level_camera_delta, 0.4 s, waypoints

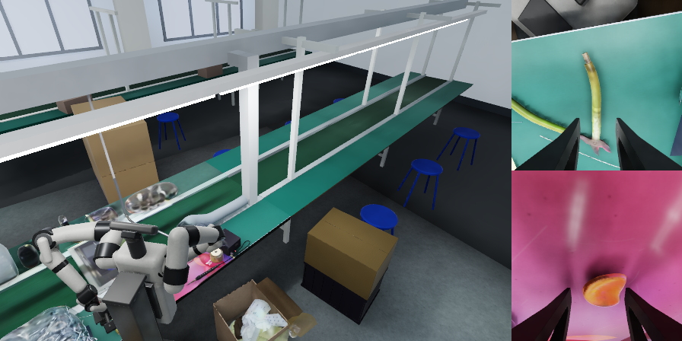R -433 1437 1094, 13 95 29, -85 -5 53, 45. L -682 1393 802, 5 100 2, -81 5 -58, 29. Camera 1439, 0 55 83, 100 0 0

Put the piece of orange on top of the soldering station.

R494506499500499501483 L500500500500500500501
